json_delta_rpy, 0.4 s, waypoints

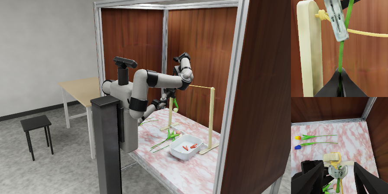R 609 110 476, 13 70 -71, 98 -18 1, 43. L 614 108 376, 94 5 35, 8 -99 -7, 2. Base. Camera -650 -966 895, 62 71 -34, 75 -66 0

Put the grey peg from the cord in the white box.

{"right": {"position": {"x": 0.0, "y": -0.1, "z": -0.1}, "grip": 0.46}, "left": {"position": {"x": 0.0, "y": 0.0, "z": 0.3}, "grip": 0.00}, "base": {"forward": -0.1, "left": 0.1, "turn_left": 0.0}}
